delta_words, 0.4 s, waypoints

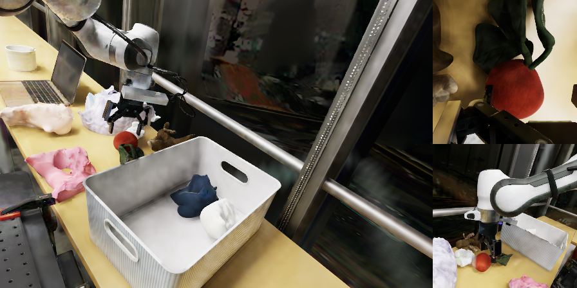R -214 460 782, -10 98 -17, -84 -17 -51, 88. Camera 538, 11 48 87, 98 -22 0

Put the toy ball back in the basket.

R right 2 down 42 away 16 tipaway 2 open 1
